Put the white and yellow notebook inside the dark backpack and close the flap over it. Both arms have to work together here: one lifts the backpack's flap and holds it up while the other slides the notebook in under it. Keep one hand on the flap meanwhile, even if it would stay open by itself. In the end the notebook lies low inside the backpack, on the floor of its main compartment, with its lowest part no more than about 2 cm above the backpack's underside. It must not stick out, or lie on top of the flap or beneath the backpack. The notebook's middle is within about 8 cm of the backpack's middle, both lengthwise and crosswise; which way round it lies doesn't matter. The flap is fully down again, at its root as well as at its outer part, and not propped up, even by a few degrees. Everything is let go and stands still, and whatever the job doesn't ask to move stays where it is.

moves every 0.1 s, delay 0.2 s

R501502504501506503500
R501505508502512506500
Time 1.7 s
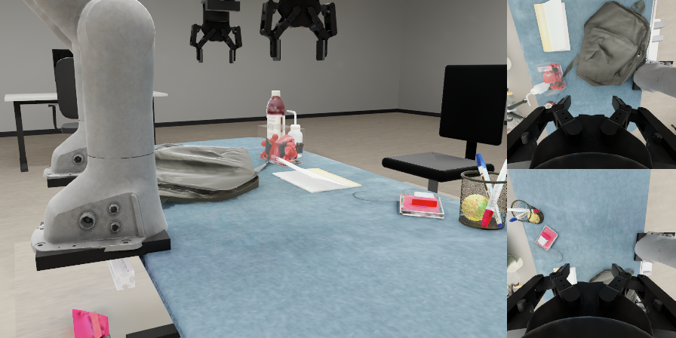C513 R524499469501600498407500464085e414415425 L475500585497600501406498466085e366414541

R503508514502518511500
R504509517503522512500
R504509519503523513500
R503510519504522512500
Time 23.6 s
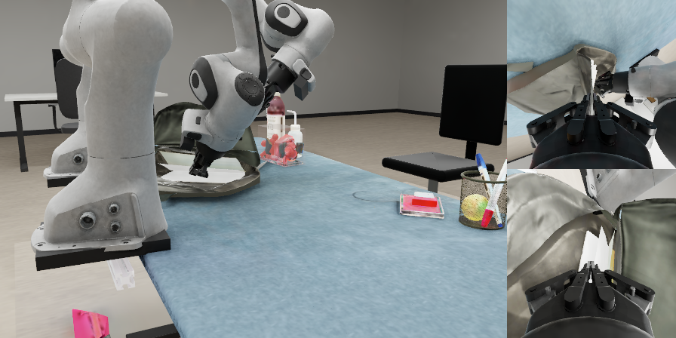C513 R463567529455564563502431572002e469415466 L495535540436573476487459410006e439420575

hold
R508496488498495502499
R516492476495490505499
R521492473494490507499
R517495478496493508499
R504500489497496505499
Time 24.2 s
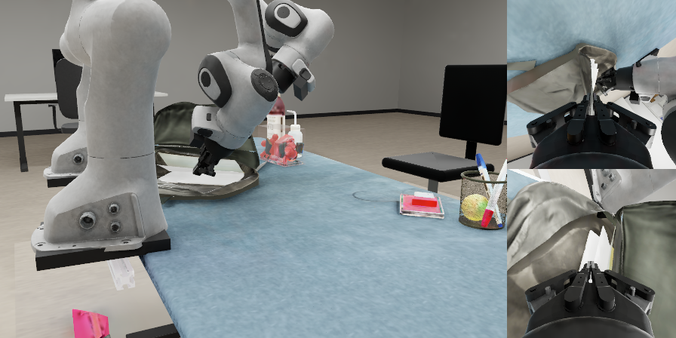C513 R468565524449565556498434575002e469414464 L495535539435572476488459410006e439420575

R500501495499498502499
R497500499
R497500498
R498500498
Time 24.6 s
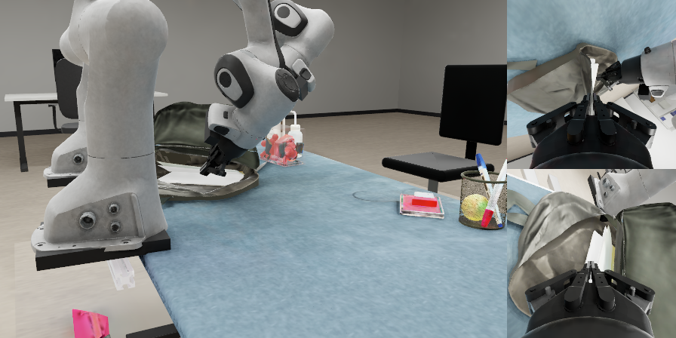C513 R471565520443564551498436577002e472415462 L495535539435572476488459410006e439420575

R498499498
R499499498
hold
hold
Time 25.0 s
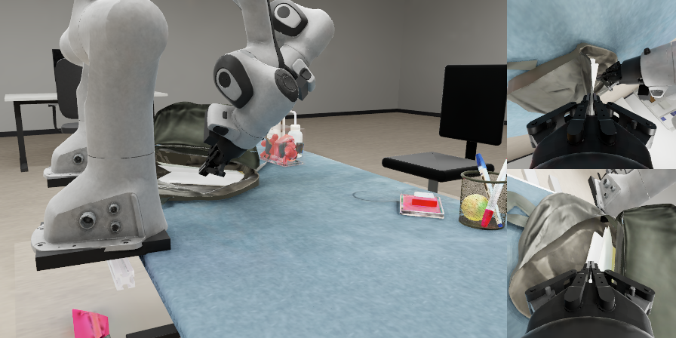C513 R471565520443564551498436577002e472415463 L495535539435572476488459410006e439420575

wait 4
R503498493502503498499
R507496485503506496499
R508492485504507495499
R507490491504506495499
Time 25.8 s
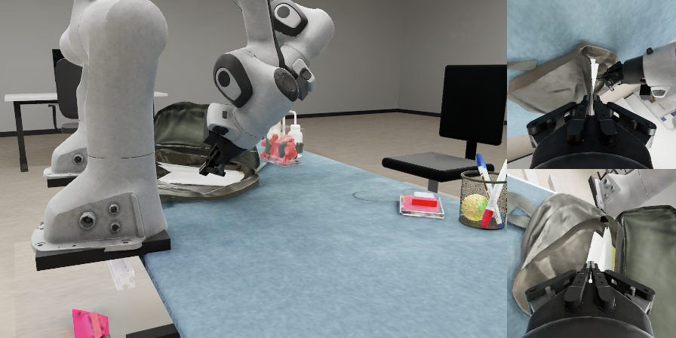C513 R472564518445564553499435576002e471414461 L495535540435572476488459410006e439420575

R504494506504504496499
R501499512503503496499
R499502518
R501502519
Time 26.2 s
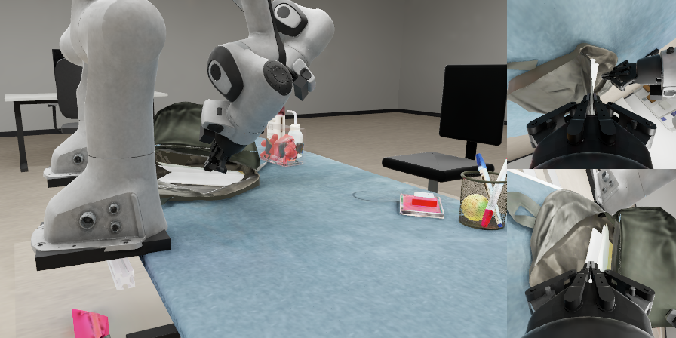C513 R474561516453564561500431572002e466411457 L495535540436573476488459410006e439420575

R502502514
R502503510
R500502509
R500501511
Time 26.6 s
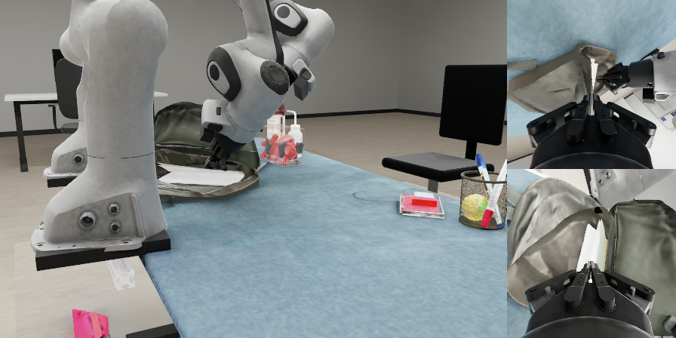C513 R474561522454564562499430572002e466412459 L495535540436573476488459410006e439420575

R500502509
R500502505
R501502505
R501501507
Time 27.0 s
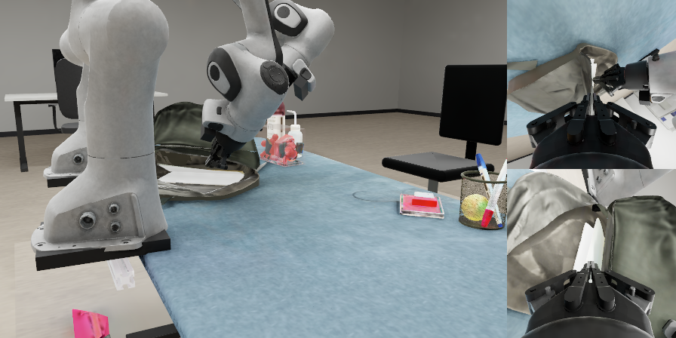C513 R474561525454564562499430572002e467412460 L495535540436573476488459410006e439420575

R500502508
R499502505
R500502502
hold
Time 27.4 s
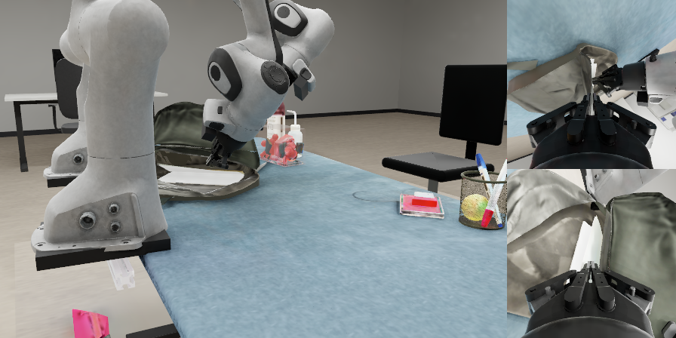C513 R475561527454564562499430572002e467413461 L495535540436573476488459410006e439420575

hold
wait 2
R501496493498501500514
R503491485496502500500
R503491480495502500520
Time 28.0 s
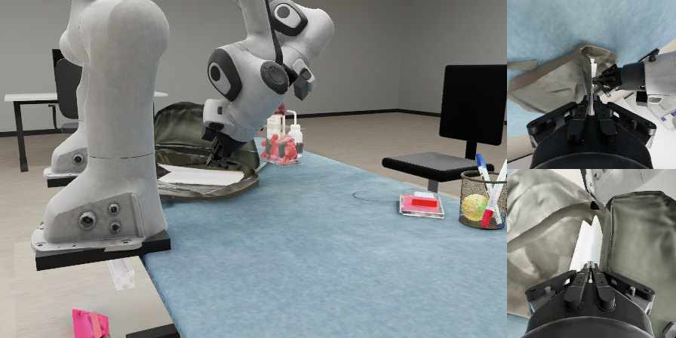C513 R475561527454564562500431572003e467413461 L495535540436573476488459410006e439420575

R503494482495502500510
R502506490497501501508
R503511496
R502512502
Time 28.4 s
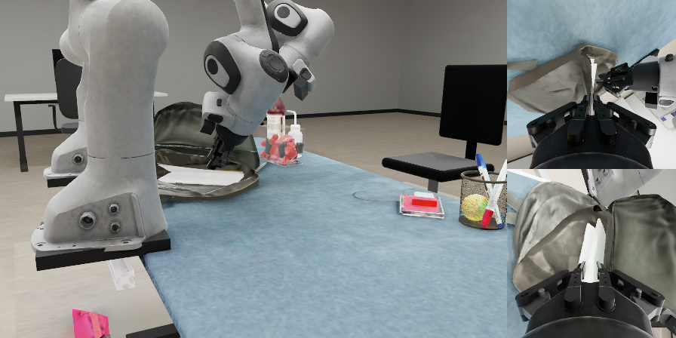C513 R476559521456568559502436576024e462411457 L495535540436573476488459410006e439420575

R502509506
R501504509500500499484
R501503510500500499484
R500503511500500500488
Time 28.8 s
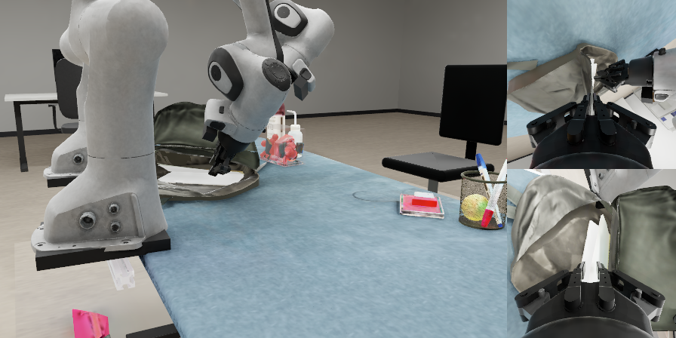C513 R477563521456568559503436576024e467412460 L495535540436573476488459410006e439420575

R500502510
R499503509
R498503505
R498503505
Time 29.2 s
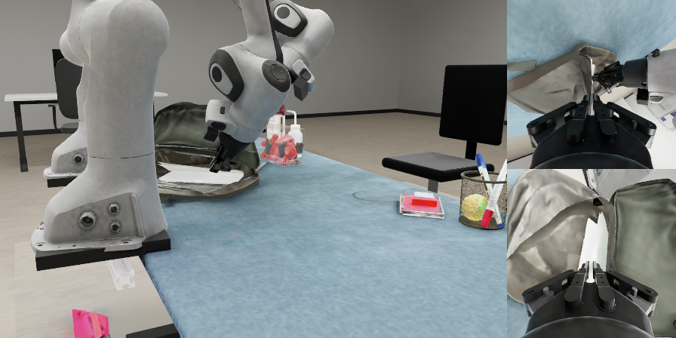C513 R477563525456568559503435576009e468413462 L495535540435572476488459410006e439420575

R498503505
R498503508
R499503506
R499503503
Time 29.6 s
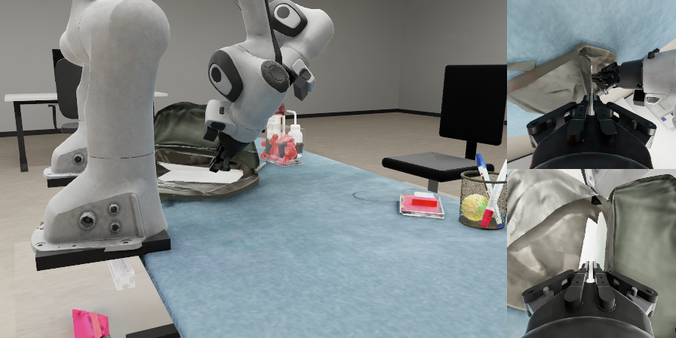C513 R476564528456568559503435576009e469414463 L495535540435573476487459410006e439420575

R499502501
R499502501
R499502501
R499502501
R499502501
R499502501
R499502501
R493495487500497501500
R487488472500494503500
R484476450500492505500
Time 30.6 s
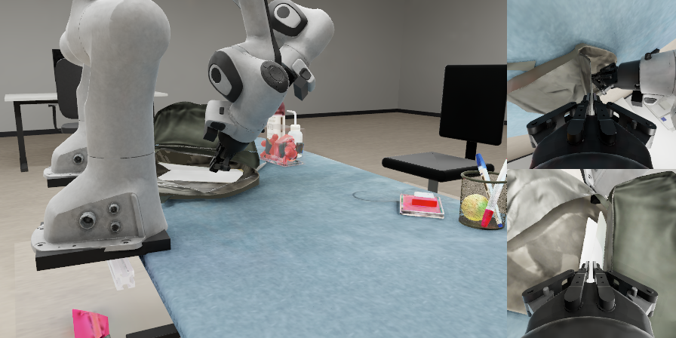C513 R476564529456568559502435576008e468413462 L495535540435572476488459410006e439420575

R489468439500493506500 L499502503
R514470442501501505500 L499503503
R537476450501508504500 L499502502
R557486462501513502500 L498501490509501500494
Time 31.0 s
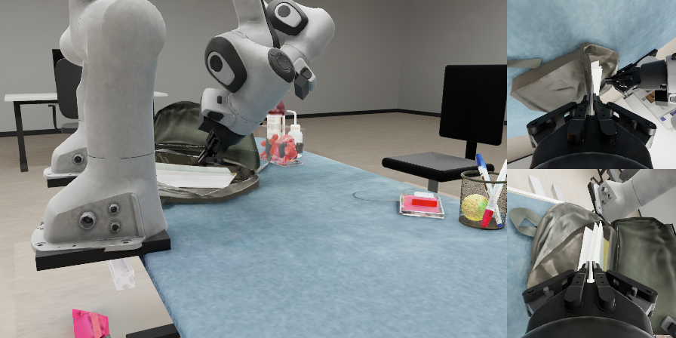C513 R473555509447565555500435576008e459409451 L495534539436572475488458410006e439420574

R560491470500515501500 L497500478516502499494
R563495475500518499500 L496501468520504498494
R561496474500519499500 L496505470519503497494
R559497466500519499508 L498509479518502498494
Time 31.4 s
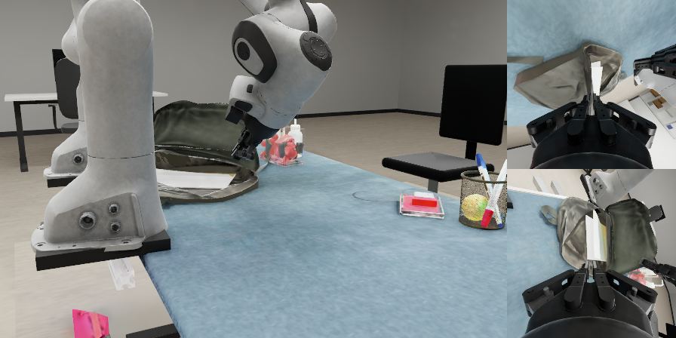C513 R496549494459563566517435574008e458408442 L494534534435575488485473405006e440419571

R556497462500519500508 L499512479518502498494
R546496452500518500513 L499517479519502498494
R538495445500516500507 L498518481519502498494
R524493438500515500512 L499519484518502498494
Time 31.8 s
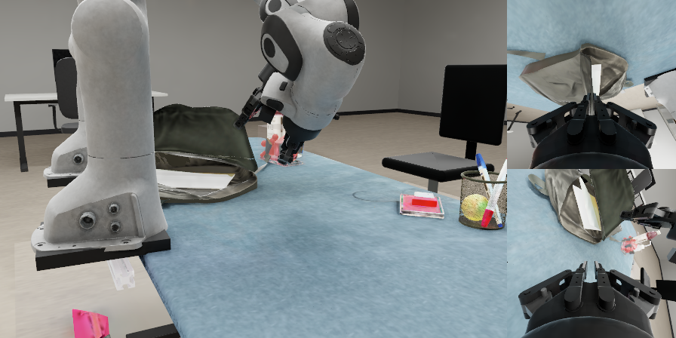C513 R520548480481564574537435566017e463409439 L493537522438577511482500402006e444421563

R518492436500514501507 L499518485519502499494
R506492434501513501515 L500520486519503499494
R501491433501513500510 L500521488519503499494
R491492433501513500518 L501512494510501499516
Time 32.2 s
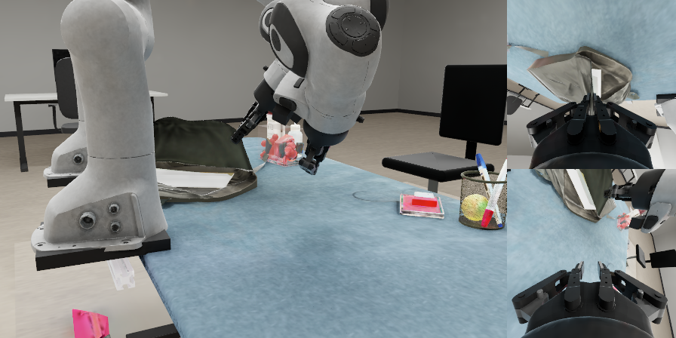C513 R531545454499565576552435556030e464409433 L491544515440572534479527406006e454428556

R485492434501513500510 L502503499503500499516
R478492437501514500521 L502499501503494496524
R474492438500515500512 L499502498508490493515
R467492442500516500523 L495507491510488492516
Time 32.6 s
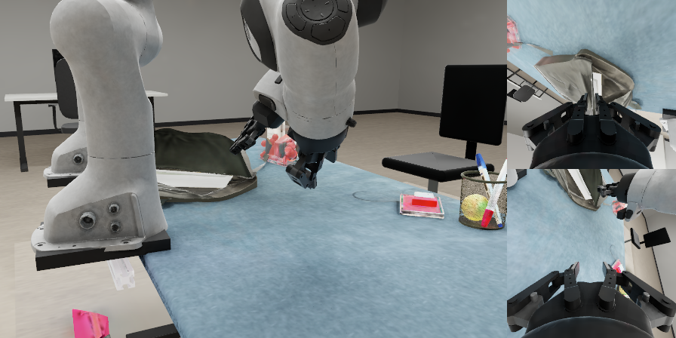C513 R528542425515564575562435543049e459409427 L492548513441568544480541411020e459434550

R464492443501516500513 L495508488510488491509
R466494451501514500520 L495508489510488492516e498500486
R471495458500512500512 L495509490510488492509
R480497472500508500513 L495510491510488492517
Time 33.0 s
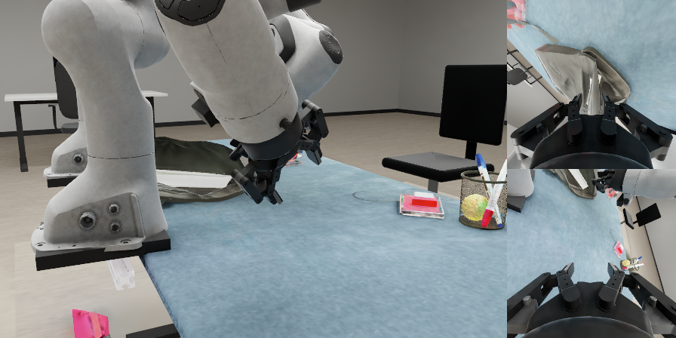C513 R515540400533564569571435527071e451409424 L490549510441568544500555416040e459434547

R483497479501506500506 L494510491510488491513
R491498491 L494513491510487492511
R497500497 L493515490510487492505
R501500503 L495517490510488492500
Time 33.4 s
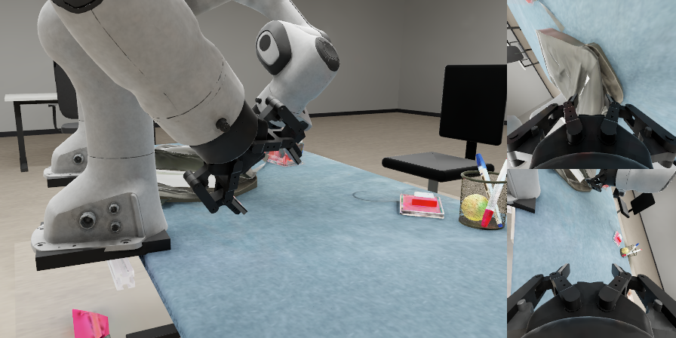C513 R507538388541564565574435518085e449409422 L488553507441568544522566428057e459435543

L496517490510488491500
L496515492509489492500
L496514494507490494500
L501509493506492495500
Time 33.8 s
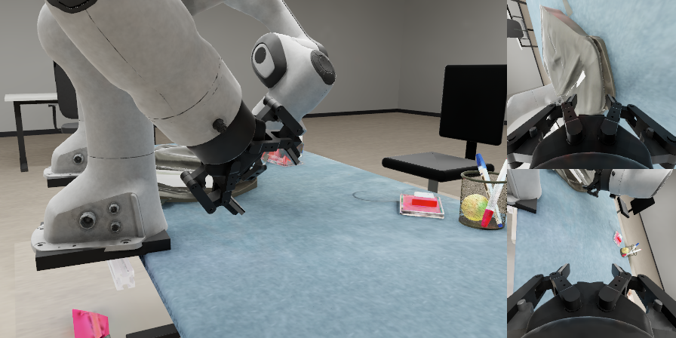C513 R506538388541564565574435518085e449409422 L485559503442568544542572445060e460437539

L505505491506493495500
L512498487504496497500
L514493487
L516482488500499500510
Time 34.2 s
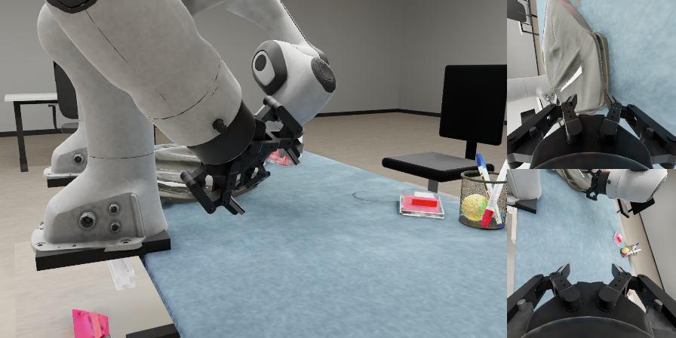C513 R506538388541564565574435518085e449409422 L486562501442568544553573456060e461439537

L514472489500500500510
L510463491499501500522e488487494
L506461493499500500515e486485495
L502479498500500500512
